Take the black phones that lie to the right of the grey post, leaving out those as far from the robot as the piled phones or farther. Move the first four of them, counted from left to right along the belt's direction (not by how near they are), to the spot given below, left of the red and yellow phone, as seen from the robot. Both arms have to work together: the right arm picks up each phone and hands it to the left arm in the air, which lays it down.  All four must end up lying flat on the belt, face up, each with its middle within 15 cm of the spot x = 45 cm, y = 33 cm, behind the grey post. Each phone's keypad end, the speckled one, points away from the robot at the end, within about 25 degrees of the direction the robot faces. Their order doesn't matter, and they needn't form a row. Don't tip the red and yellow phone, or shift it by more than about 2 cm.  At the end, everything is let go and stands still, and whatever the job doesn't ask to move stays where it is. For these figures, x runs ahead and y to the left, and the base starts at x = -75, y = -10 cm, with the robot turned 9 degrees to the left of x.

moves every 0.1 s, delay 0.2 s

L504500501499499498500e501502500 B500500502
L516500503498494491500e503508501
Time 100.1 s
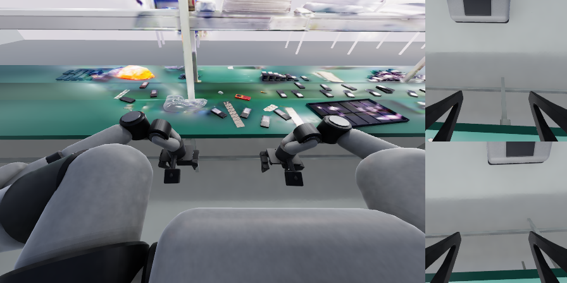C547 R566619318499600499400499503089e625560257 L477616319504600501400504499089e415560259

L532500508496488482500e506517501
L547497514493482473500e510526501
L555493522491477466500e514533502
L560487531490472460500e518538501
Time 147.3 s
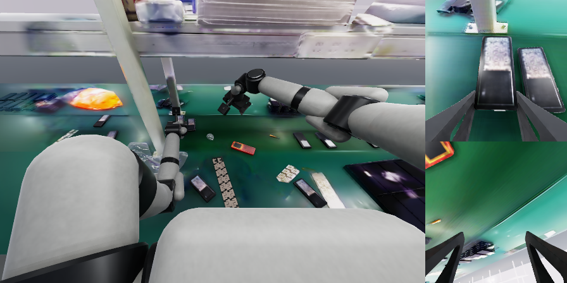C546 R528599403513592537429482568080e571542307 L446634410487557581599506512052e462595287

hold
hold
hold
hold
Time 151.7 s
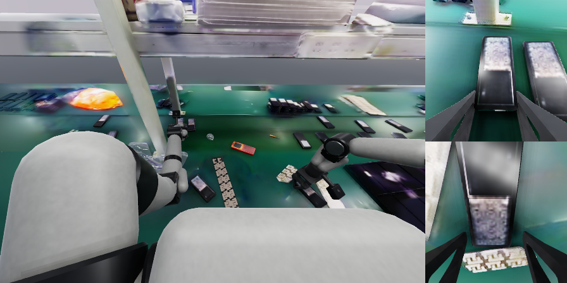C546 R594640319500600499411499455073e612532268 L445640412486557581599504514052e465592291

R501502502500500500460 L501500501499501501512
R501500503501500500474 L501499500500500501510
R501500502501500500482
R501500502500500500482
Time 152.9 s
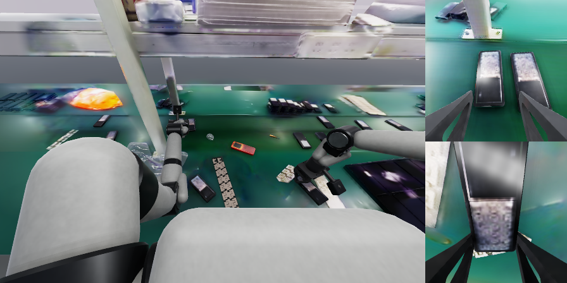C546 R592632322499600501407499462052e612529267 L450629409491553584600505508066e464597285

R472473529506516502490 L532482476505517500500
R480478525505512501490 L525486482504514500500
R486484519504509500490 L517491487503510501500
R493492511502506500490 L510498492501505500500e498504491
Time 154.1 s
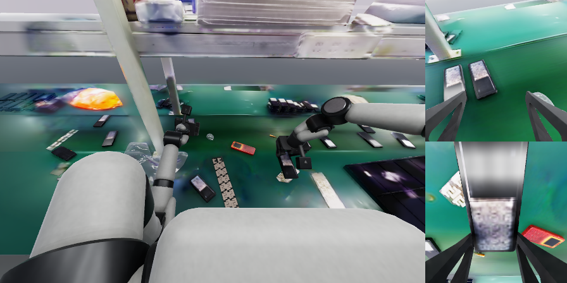C546 R573618343499599514400499499052e609526273 L468618397521542588596507474080e456605269

R481497520503507500490 L512501493502505500500
R481496520502507501490 L512500493502506500500
R482496520502508501490 L512500493502506500500
R483497519503508501490 L511500493502506500500
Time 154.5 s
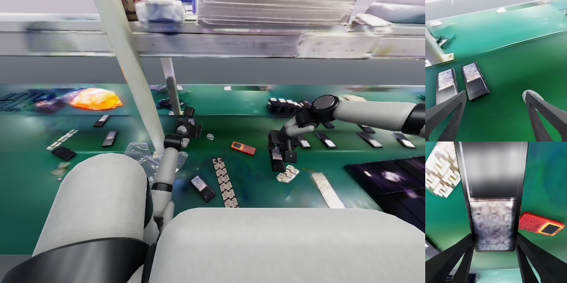C546 R566618352499598518401497511052e606529278 L473618394527539588594508467080e455606266

R482498518502507500490 L511501493502506500500
R482497519502507500490 L511501493502506500500
R481497519502507501490 L512501493502506500500
R485498515502506501490 L510501494502504500500
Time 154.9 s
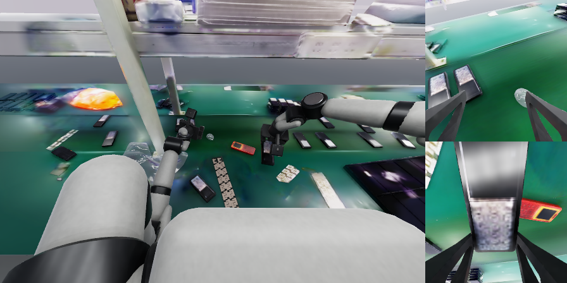C546 R560617359501598522402496520052e604531282 L476618392532537587592510462080e453606264

R489500510501505501490 L508501495501503500500
R488501511500505500490 L509500494501504500500
R484499516501507500490 L510499493502506500500
R484498515502506501490 L510500494502505500500
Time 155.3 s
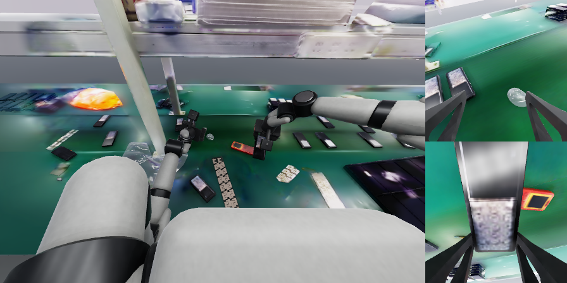C546 R555616365502597525404495528052e601533286 L480618391537535586590510457080e452606262

R486499510501504501490 L507502495501504500500
R488500512501505501490 L509501494501504500500
R486499516501507501490 L510500493502505500500
R484499513501506501490 L511501493502505500500
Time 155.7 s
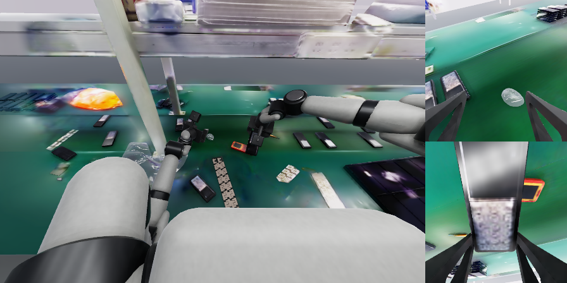C546 R549615371503596527407493535052e598536290 L482618389541533585587512453080e451606261

R487500509500504500490 L508501495501504500500
R490501508500504500490 L507501496501503500500
R492499509501505500490 L507500496501503500500
R487499512501505501490 L509501494501505500500
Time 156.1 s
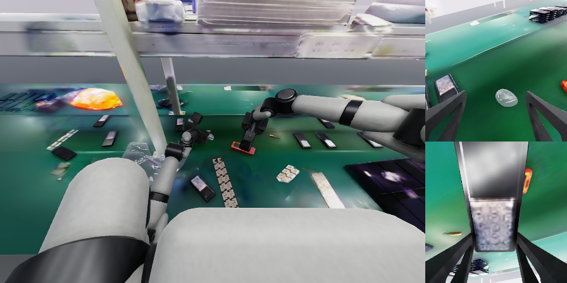C546 R544615376504596529409491541052e594538294 L485618387545532583585513449080e450607260

R484499516501506501490 L511500493502506500500
R485499514501506501490 L509501493502505500500
R487499510501504500490 L508501494501504500500
R487500512501505500490 L508501494501504500500
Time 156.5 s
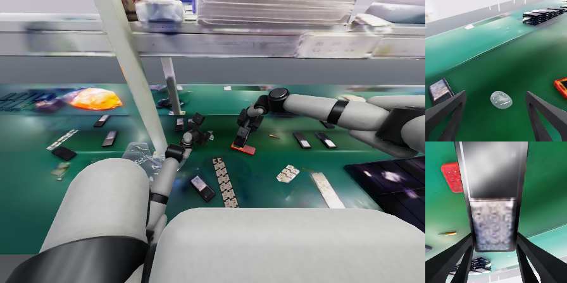C546 R540614382505595531413489548052e590541297 L488618386550530581582514445080e450606259

R485499517502507500490 L511500493502505500500
R481499518502507501490 L512500492502506500500
R479498517502507501490 L511501492502506500500
R481499517502507500490 L511501493502506500500
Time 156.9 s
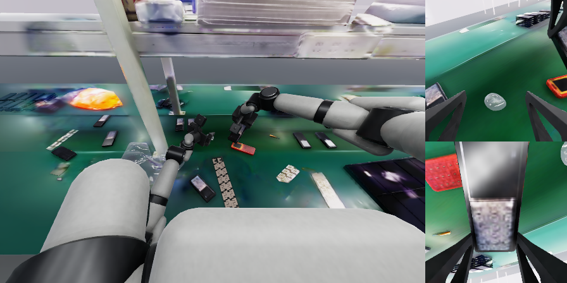C546 R534614388507594533418487555052e584543301 L492618384554528579579515441080e449606258

R481499517502507500490 L511502492502505500500
R480499516502507501490 L511502492501505500500
R482499515501506501490 L509503492501505501500
R487499509500504500490 L507502495501504501500
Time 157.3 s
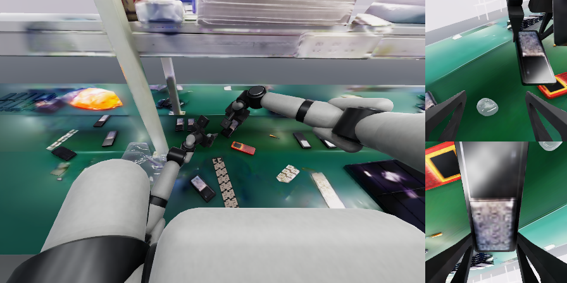C546 R528613396510593536424484563052e575546305 L496617382560525576575517436080e448606257

R490499505500503500490 L506503497
R491500504501503500490 L506503498501503500500
R492500501 L507502501
R492500496 L506503504
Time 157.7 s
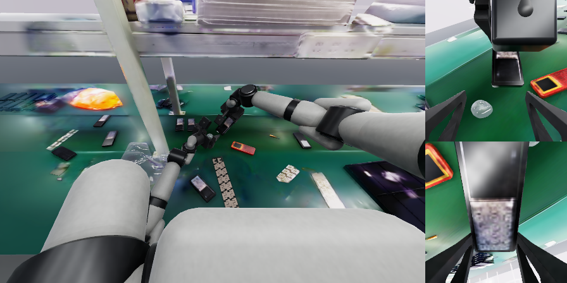C546 R523612400512592537428482567052e569547307 L499617380563524574572518433080e448606257

R495500495 L505502503
R496500495 L504499504
R496501494 L505500504
R496501493 L505500504
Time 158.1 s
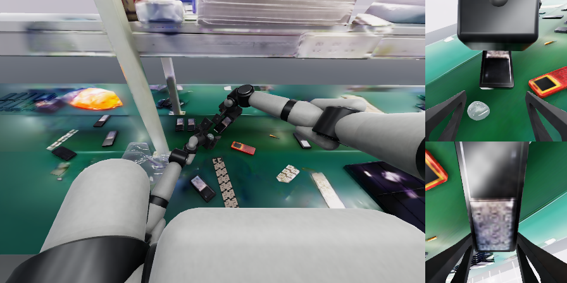C546 R521612400512592538429481568052e568548308 L500618380564525573571518432080e448606258

R498501494 L505500504
R498502494 L504500504
R498502494 L505500504
R498501495 L503499503
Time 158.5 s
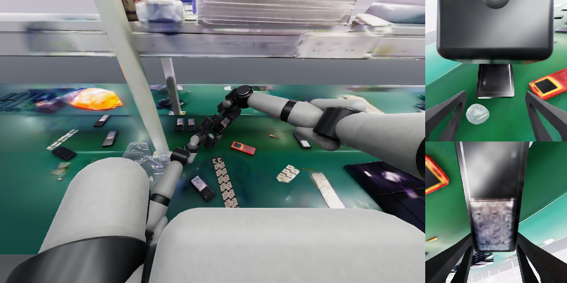C546 R519611399512592538429481568052e568548307 L502619382564525573571518432080e449606260

R499501496 L501499502
R500501497
R500501497
R500501497
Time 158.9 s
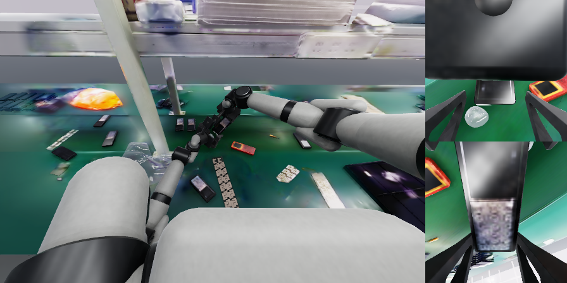C546 R519611398512592538429481568052e568548307 L502619382564525573571518431080e449606260

R500502497
hold
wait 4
L500500500500500500460
L500500500500500500460
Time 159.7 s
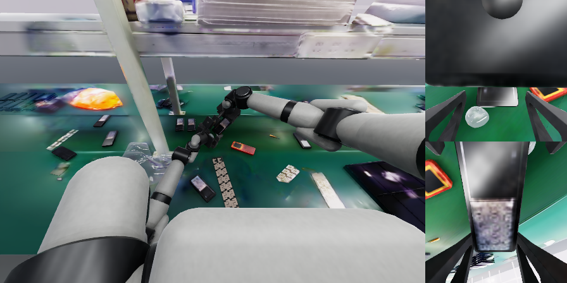C546 R519612397512592537429482568052e568548307 L502619383564525573571518432080e449606261

L500500500500500500467
L499499501500499500482
L499499501500499500482
L499499501500500500482
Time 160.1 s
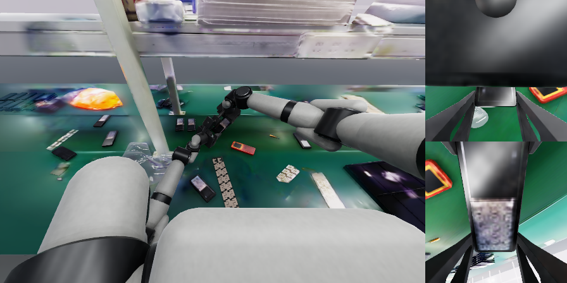C546 R519612397512592537429482568052e568548307 L503619382564525573571518431053e449606261

L499499501
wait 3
R500500500500500500530
R500500500499500500530
R500500500500500500523
R500499501500500500505
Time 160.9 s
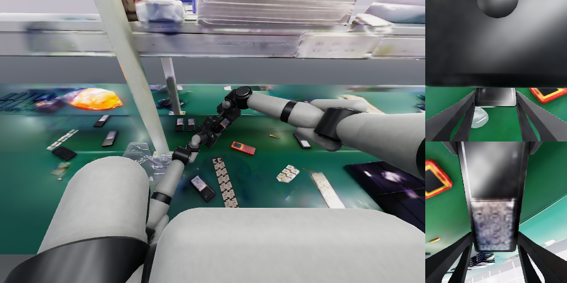C546 R519612397512592537429482568066e568548307 L503619383564525573571518432052e449606261

R500499502
hold
hold
R505494504
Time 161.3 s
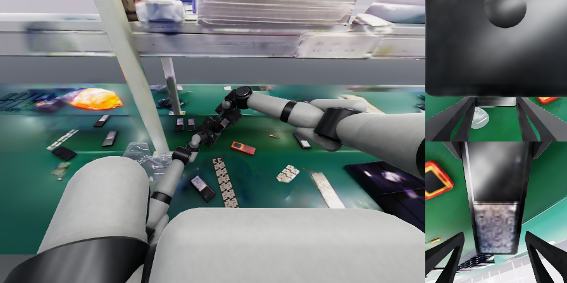C546 R519612397512592537429482568079e568548307 L503618383564524573571518432052e449606261

R511489509
R519482515
R524475519
R521472513
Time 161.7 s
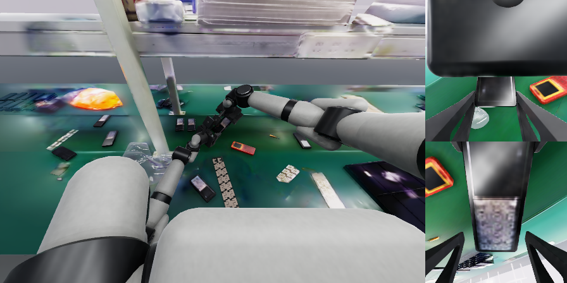C546 R520611398512592536428483567079e568547307 L503618383564524573571518432052e449606261

R514471506
R507482502
R501491501
R500498500
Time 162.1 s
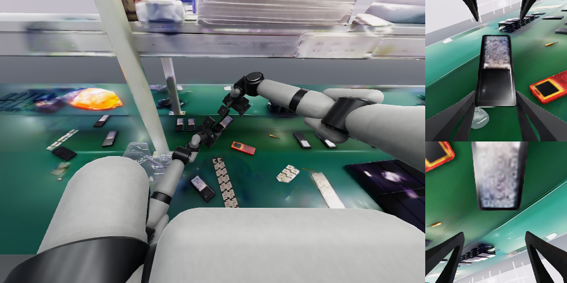C546 R528601403513592536429483569079e570543308 L503618383564524573571518432052e449606261

hold
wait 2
L496500502499496500490e502501499
L484501507496488498490e508504496
L467503511493478496490e517508492
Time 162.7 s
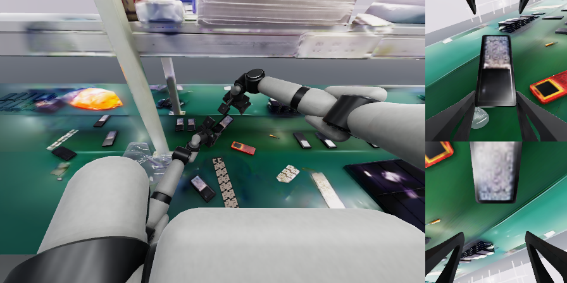C546 R528600403513592537429483568079e570542308 L502618383564525573571518432052e450606261

L450506509490470495490e524511489
L438514500487465495490e528511487
L433521488484464496490e530511486
L435526477482465497490e531509486
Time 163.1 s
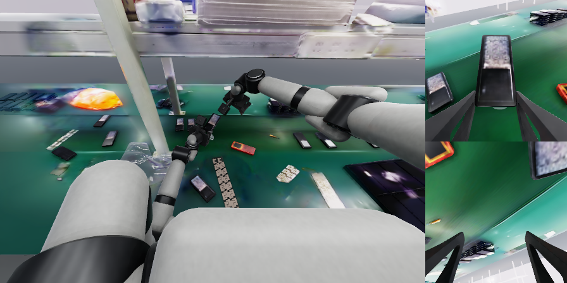C546 R528600403513592537429483568080e570542308 L487621386538532587590508458052e456609258

L443525469483469498490e528507488
L456520469486476499490e522504490
L473513478491485499490e514502493
L490504490497494499490e506501497
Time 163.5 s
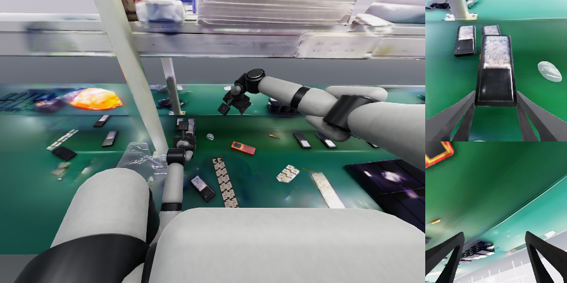C546 R528600403513592537429483568080e570542308 L462631377499552585600501501052e467612253

L497499498
L498498500
hold
hold
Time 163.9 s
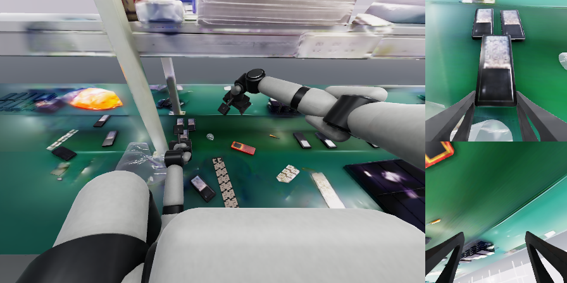C546 R528600403513592537429483568080e570542308 L457634373491557582599500510052e470612252

hold
L500501501
L500503502
L499507503
L499510504
L499511504
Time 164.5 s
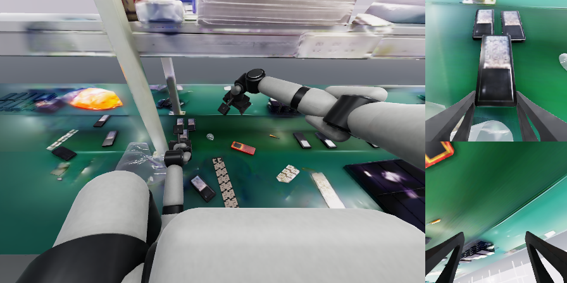C546 R528600403513592537429483568080e570542308 L457634373491557582599500511052e470612252

L500510504
L499507504e508500503
L499505504e508500504
L500503503500500501514
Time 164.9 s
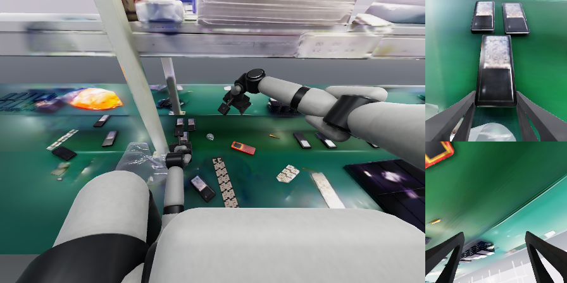C546 R528600403513592537429483568080e570542308 L457639374491557581599500511052e470612252

L500503501499500501512
L500501501500500501510
L500501501
hold
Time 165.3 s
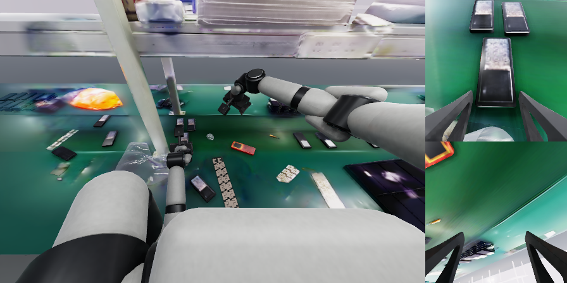C546 R528600403513592537429483568080e570542308 L457640375491557582599500511062e472612253

hold
L500497498
L500492496
L501483491
